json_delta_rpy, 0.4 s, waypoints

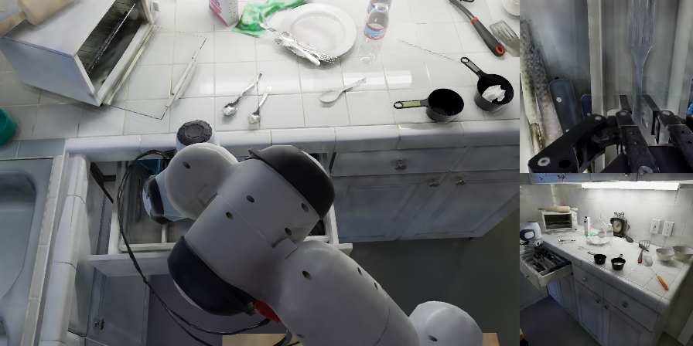R 470 338 64, 2 0 -100, 100 3 2, 15. Camera -16 209 1165, 46 0 -89, -1 -100 -1

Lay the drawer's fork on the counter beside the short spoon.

{"arm": {"position": {"x": 0.3, "y": 0.6, "z": 0.0}, "rotation": {"roll": 0.0, "pitch": 0.1, "yaw": 0.1}, "grip": 0.20}}
